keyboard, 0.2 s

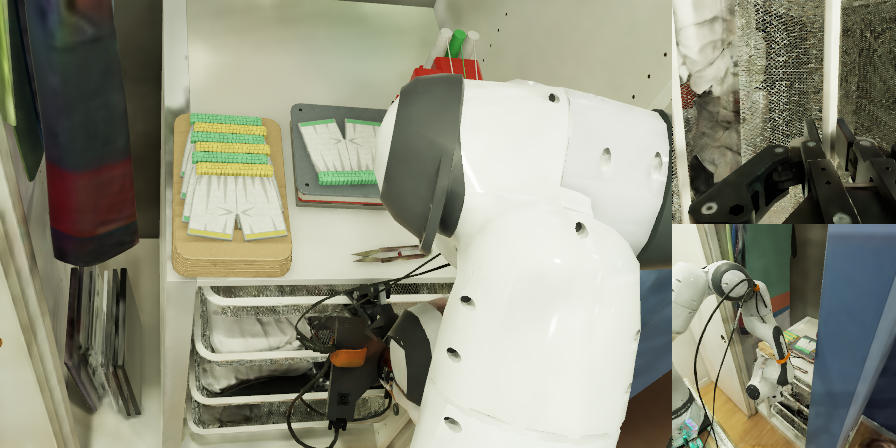R 223 957 535, -28 57 77, -7 -81 58, 18. Camera 885, 17 81 57, 98 -20 0

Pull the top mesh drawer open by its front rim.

> d3 s21 k2 x18
